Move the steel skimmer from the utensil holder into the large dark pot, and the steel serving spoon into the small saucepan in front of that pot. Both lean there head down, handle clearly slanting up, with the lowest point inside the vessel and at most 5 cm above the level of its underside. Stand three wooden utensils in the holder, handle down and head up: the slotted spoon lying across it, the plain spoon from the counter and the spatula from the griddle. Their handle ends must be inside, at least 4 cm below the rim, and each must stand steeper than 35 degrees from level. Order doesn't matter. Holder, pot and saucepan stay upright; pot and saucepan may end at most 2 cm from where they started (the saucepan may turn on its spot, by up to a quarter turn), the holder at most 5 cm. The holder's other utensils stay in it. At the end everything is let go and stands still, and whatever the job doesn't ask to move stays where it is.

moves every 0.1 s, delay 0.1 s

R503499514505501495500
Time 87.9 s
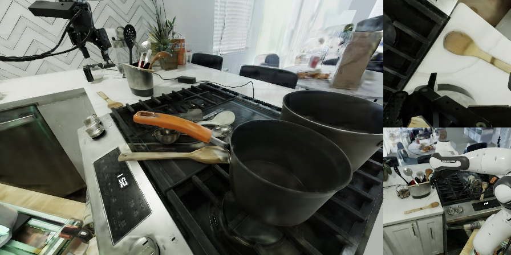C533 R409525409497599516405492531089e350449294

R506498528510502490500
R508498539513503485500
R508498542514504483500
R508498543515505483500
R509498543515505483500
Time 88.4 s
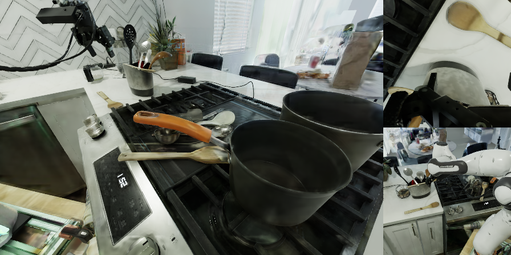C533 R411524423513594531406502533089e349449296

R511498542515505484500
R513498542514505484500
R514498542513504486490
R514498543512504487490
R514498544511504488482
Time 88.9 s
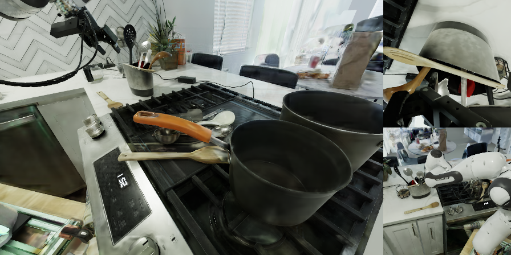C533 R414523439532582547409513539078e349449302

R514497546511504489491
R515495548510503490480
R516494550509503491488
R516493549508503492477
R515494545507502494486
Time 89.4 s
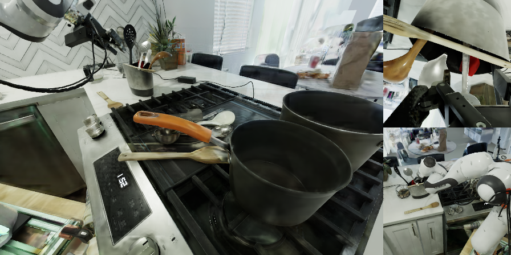C533 R416523454544572554412520544057e352450312

R514494540507502495488
R511494530505501497495
R510494525505501497487
R508493522504501497487
R508493520504501497490
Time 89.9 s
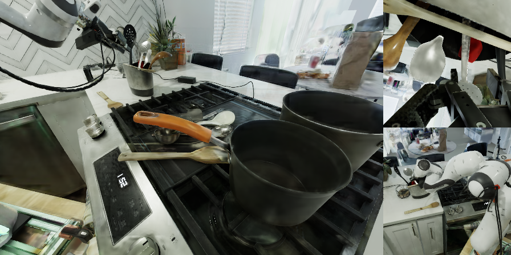C533 R419522463548567557414522546032e356451320

R507494519503501498500
R507495518503501498500
R507495517503501498500
R507495516503501498500
R506495515503501498500
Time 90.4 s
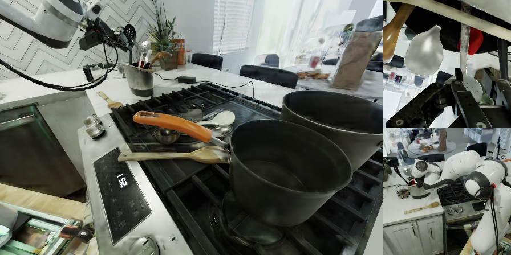C533 R420522467549564559415522547031e357452324

R505495512
R504496510
R504496507
R504496506
R503495505
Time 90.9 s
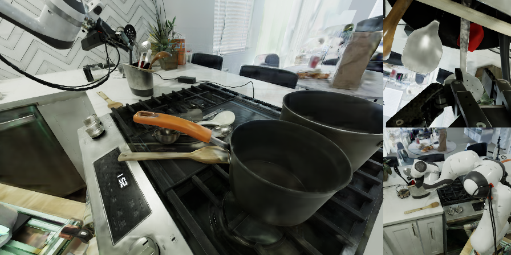C533 R420522469550563559415523548031e358453325

R503495505
R503496504
R503498503
R502500502
hold
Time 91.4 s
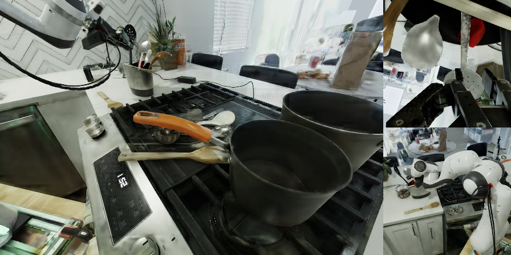C533 R421520471551562560415523548031e359453326

hold
hold
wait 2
R506507506
R513515513
R519522520
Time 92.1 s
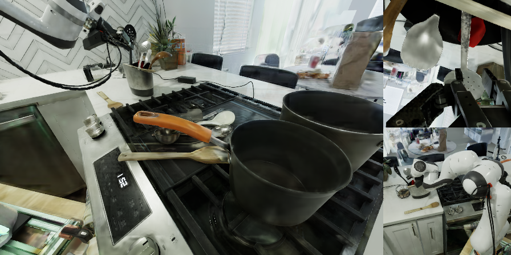C533 R422521471551562560416523548031e360454328

R522527526
R521525527
R519522526
R515516522
R512511518
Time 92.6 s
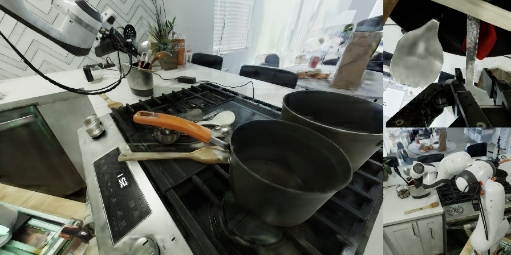C533 R429531478551563558416523549031e365458336

R509507514
R506504511
R503502508
R501500506
R500500504
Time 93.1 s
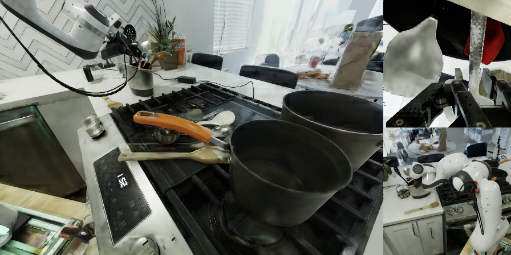C533 R431533482551563559416523549031e368461340

R499499503
R499499502
R499499502
hold
hold
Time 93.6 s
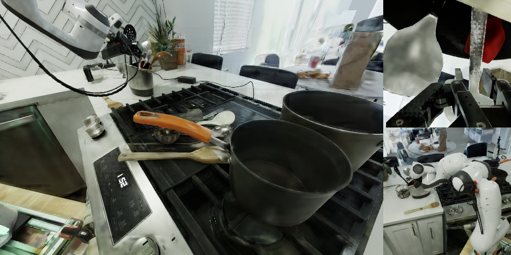C533 R431533482551562560416522549031e368461340

hold
hold
R500500500500500500469
R500500500500500500469
R500500500500500500472
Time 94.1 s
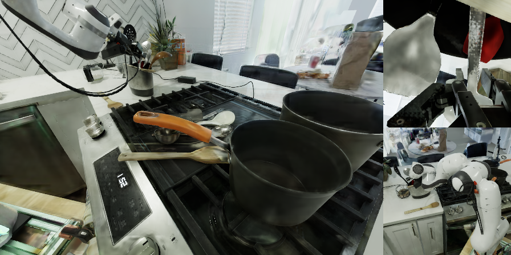C533 R431533482551562560415523548020e368461340

R500500500500500500481
R500500500500500500488
R500500500500500500488
R500500500500500500488
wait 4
R503488506
R505475512
R508465520
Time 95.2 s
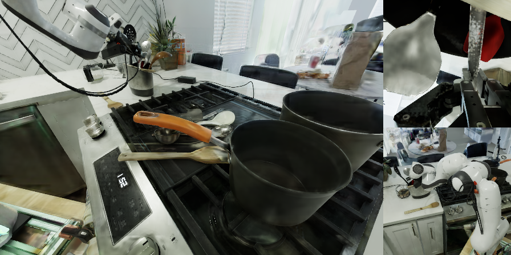C533 R431531484551562560415522549013e368462341

R510461524
R512462526
R513464527
R512465524497500500490
R511464521497499501490
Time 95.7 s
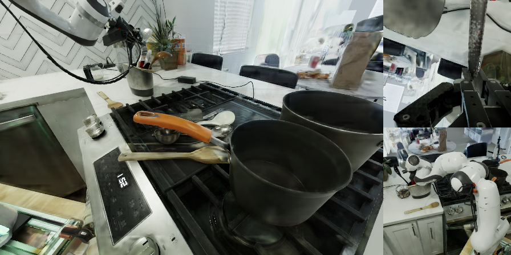C533 R435516492551560561416522549013e369463343

R508461513497499501490
R506458506
R503456498499501503490
R500456493500503505490
R497456486503507508490
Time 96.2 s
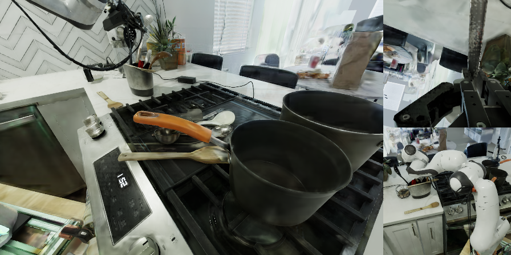C533 R437500496551560561416520551013e370464344

R493455480505510511490
R491454474507513514490
R489454471509515517490
R489469475506511513490
R491484481503507509490
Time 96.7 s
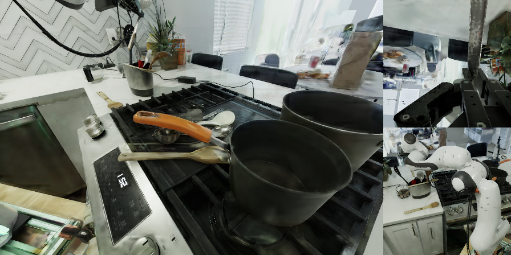C533 R437483491552560562422502563013e368461341

R493497487500504506490
R494505490498502505490
R494507491497501504490
R494506491497501504490
R494504492498500502490
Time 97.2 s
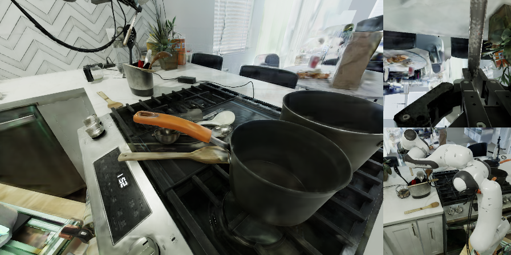C533 R436482490551561560425498566013e366460339

R495501493
R497500493
R498499495
R500499497
hold
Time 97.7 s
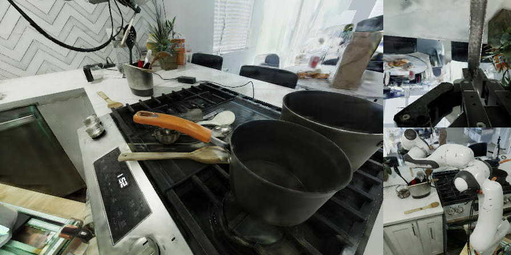C533 R435482488551562560425498566013e366459338

hold
hold
hold
hold
hold
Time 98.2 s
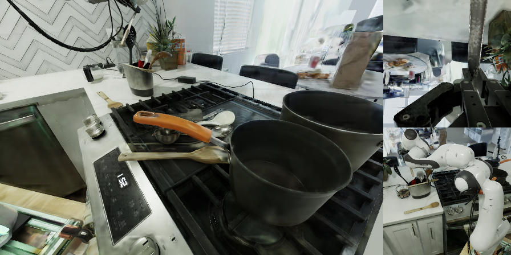C533 R435482487551562560424499565013e366459337

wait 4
R503500501501501501490e502501502
R512501498502504503490e504502502
R525503493504509507490e507503503
R541505488507514511490e512505504
R557507482510521515490e517508506
R572509476513526518490e522510507
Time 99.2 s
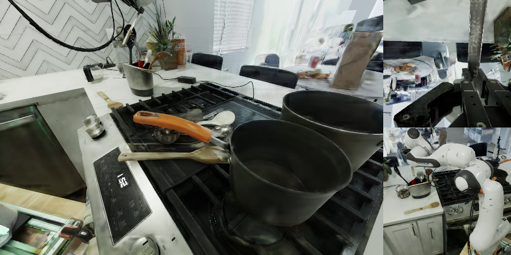C533 R444483483551564557432490572013e368460337

R584511469516531521490e526513508
R593513462519535524490e530515508
R600514454521539526490e533517507
R605515446524542527490e537519505
R608515438526545528490e539520503
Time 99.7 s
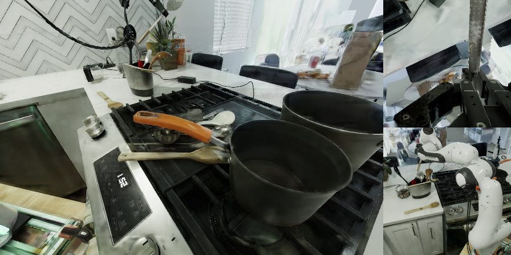C533 R479488465554569549475458587013e378463336

R609516429528548529490e541522501
R608517421530550529490e543524498
R606518414531551528490e544525495
R602519408533552527490e544527491
R598519402534553526490e544528488
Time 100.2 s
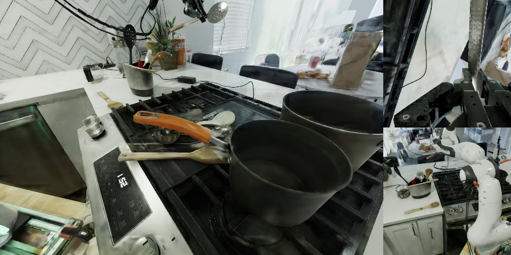C533 R520496431556573540545433560013e391468332

R591519398534553525490e544529485
R584518395535552524490e542530482
R576517394535551523490e540530479
R569517394535550521490e538530477
R561516395534548520490e535530476
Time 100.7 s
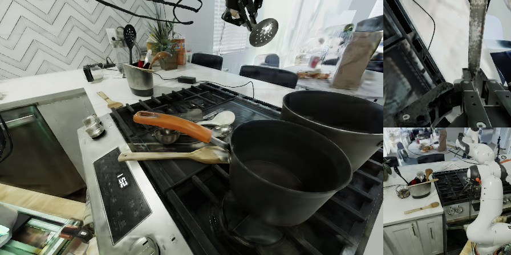C533 R552503387557575534582443488013e404476323

R553515399532546518490e532530475
R545514404531543516490e529529475
R539513412529540514490e526528476
R532512420527537513490e523527477
R526510429524533511490e520525479
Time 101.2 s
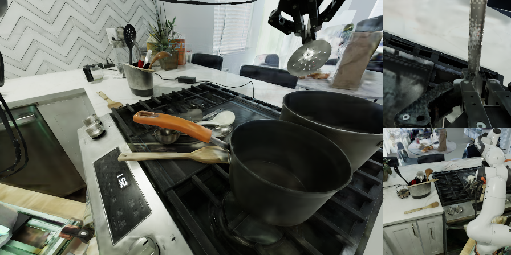C533 R569509347559574531568475431013e413482312

R521508440522529509490e517523482
R516507452518524508490e514520486
R512505465514519506490e512518490
R509503479510513505490e510515495
R506502492507509503490e508512499
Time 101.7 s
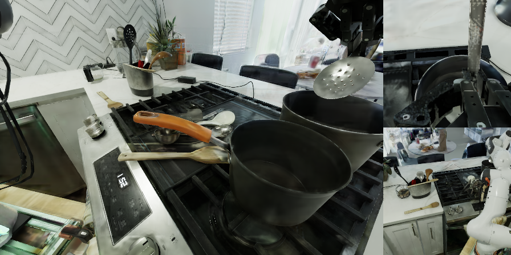C533 R575511326561573530548496412013e417487306

R504502500504506502490
R503502503503504502490
R503501503502504502490
R503502503502504502490
R503502503501503502490
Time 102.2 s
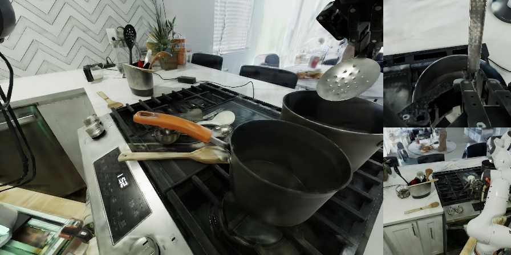C533 R575511325561573531546499411013e418488305

R503502502
R502502501
R502501500
hold
hold
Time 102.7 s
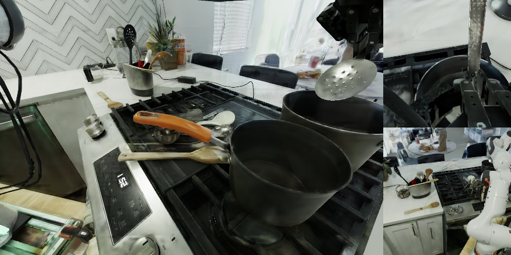C533 R576511326561573530544500410013e419490305

hold
hold
hold
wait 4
R500512500
R500524500
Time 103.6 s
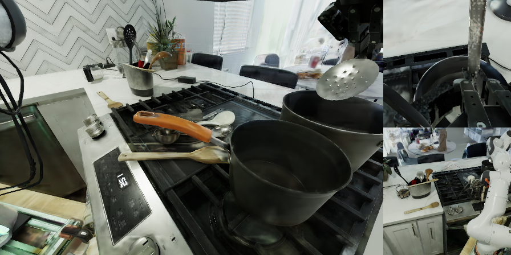C533 R576511326561574530544500410013e419491306

R501535501
R502540502
R502541504
R502540505501499497490
R501539505501499497490
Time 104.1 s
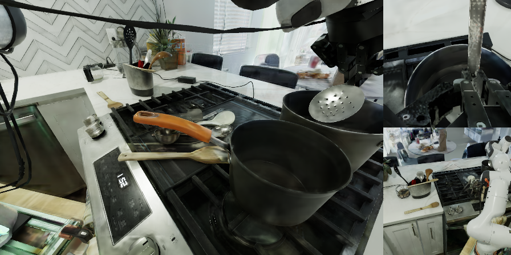C533 R577526325560575528543500410013e420491306

R501538505501498497490
R501538505501498497490
R501537505501498497490
R502534505501498497490
R502530505501499497490
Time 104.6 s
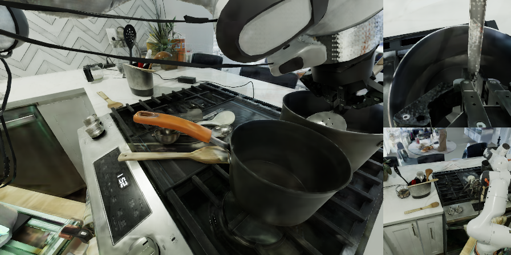C533 R577541326559575528543500410013e420492306

R502523504502499497490
R502518504502499497490
R501512504502498497490
R501508503501498497490
R501504503501498496490
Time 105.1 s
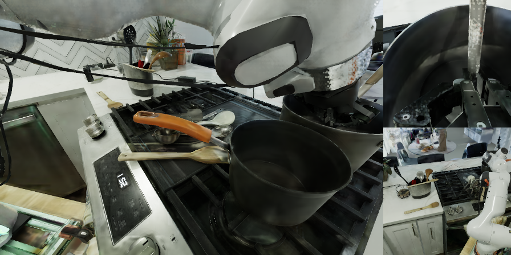C533 R578549326559576528543500410013e421494307

R501502503501499496490
R501500503501499497490
R500500503502499497490
R500500502502499497514
R500500502501499497510
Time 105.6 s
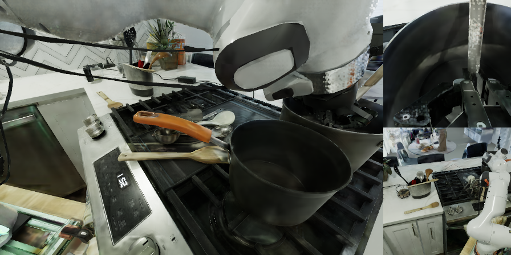C533 R578549327560575529543500410013e421494307

R500500502501499498510
hold
R498500500
R498500499
R498499499
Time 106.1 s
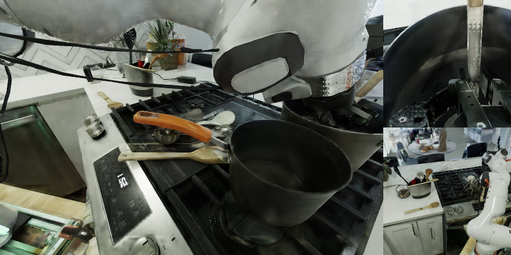C533 R578549327561573530544500410023e421494307

R498499500
R498498501
R498499501
hold
R493487497
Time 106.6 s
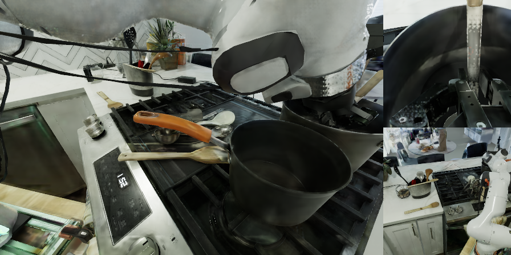C533 R578549327561573530544500410023e420493306

R489474495
R484461493
R481454491
R478449491500499502505
R476447491
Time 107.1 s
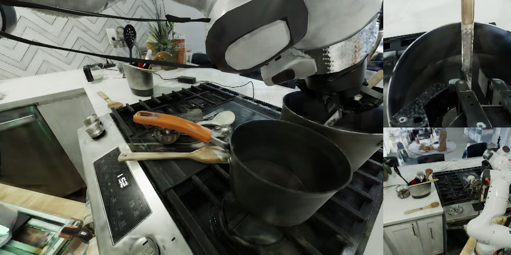C533 R575535325563572530544499410024e416486306

R476445491500500503508
R477444490500500503500
R478443490499501503509
R479443489500502504505
R485462490499502504505
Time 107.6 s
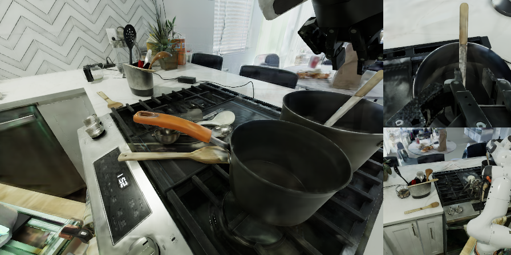C533 R568512323563571532546499411037e409476304

R491481492499502504500
R498497493499503503500
R502506494499503503500
R503508494499503503500
R503506494499503503500
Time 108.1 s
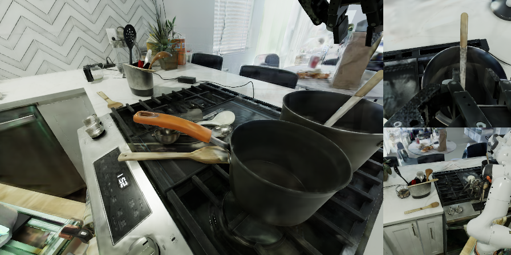C533 R565506322562572532546500411037e406473304

R504504495499503502500
R504502497
R505500500
R505499502
R504498502
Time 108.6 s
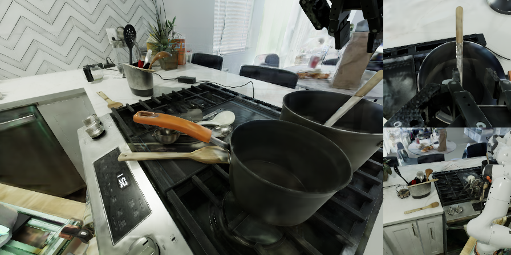C533 R565507321561573530543500410037e407473304

R503498501
hold
hold
hold
hold
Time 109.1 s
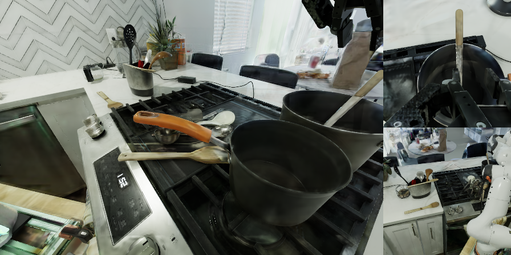C533 R566507321561573530543500410037e407474305

hold
R493504524498494502500e499499505
R472513587493478505500e495496518
R435523672485455508500e488492537
R441517652488460505500e488492533
R457508600492473502500e489492522
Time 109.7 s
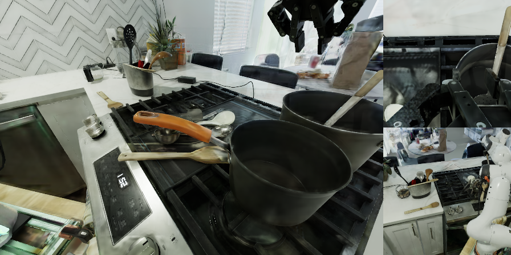C533 R554512357546580538568497426037e407474311

R418513627487458503500e480487528
R430512587488464503500e483487517
R366517654482441504500e470483534
R391511615486454502500e473484526
R421506574491468500500e477485516
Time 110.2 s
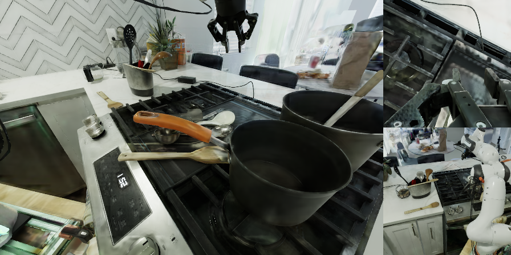C533 R522518404519589542595493471037e402473323

R374511593486452500500e467482522
R399511561488460500500e473484512
R335514593482441500500e460481524
R374508564487455499500e466482516
R341508564484444498500e458481518
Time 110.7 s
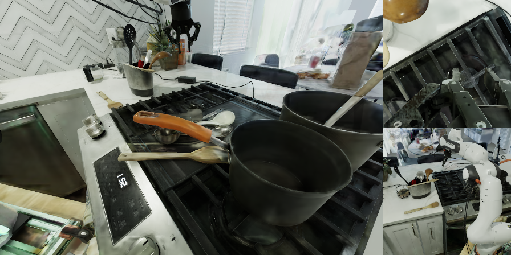C533 R478522438497595531597495525037e394471333

R390504534489460498500e468483508
R382505527489456498500e466483507
R405504514491463498500e472485502
R434503504494473498500e479487498
R464502497497484498500
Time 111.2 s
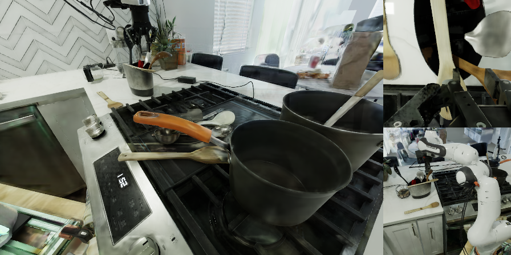C533 R437523452487598514575500566037e385468340

R485501491499491499500
R494501490499493499500
R494501491500494499500
R492501493500494499500
R492501494500496500500
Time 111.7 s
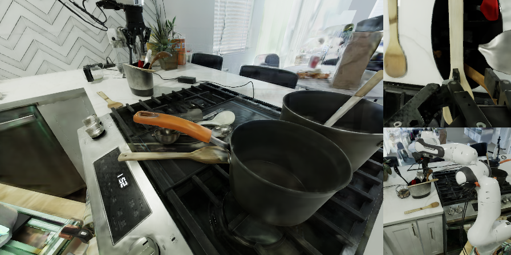C533 R436523451488598512571500571037e383467340

R492500496
R495501498
R497501501
R499501503
R501501504
